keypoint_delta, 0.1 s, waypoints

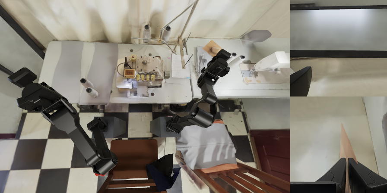R 487 609 423, 58 20 79, -11 98 -16, 1. L -455 462 188, -83 11 54, 1 -98 21, 71. Camera 812, 5 96 26, 100 -5 0

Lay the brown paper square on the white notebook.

R491520504476521511477511510 L500501500498503497499494500
